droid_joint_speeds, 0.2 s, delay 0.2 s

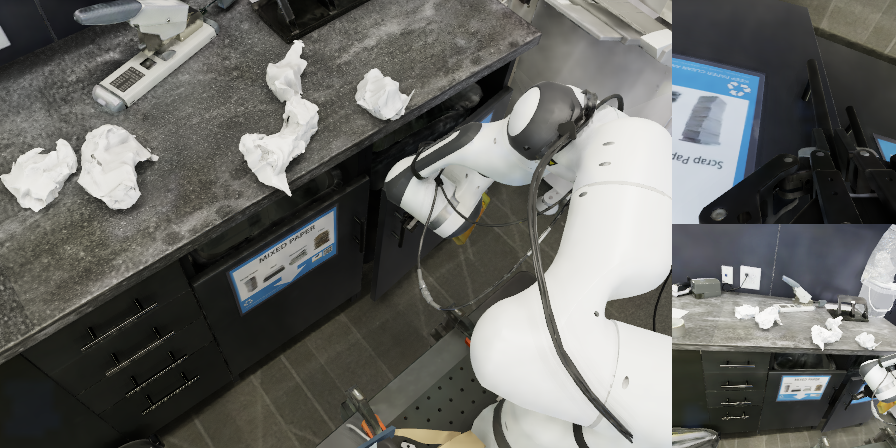R joints -56 79 24 -99 15 186 -88, 515 -278 -291, 36 12 -92, -33 95 0, 13. Camera 6 334 942, 42 -32 -85, -61 -79 0

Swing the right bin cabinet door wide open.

[-0.37, -0.06, -0.01, -0.16, -0.33, -0.17, -0.37, 0.99]
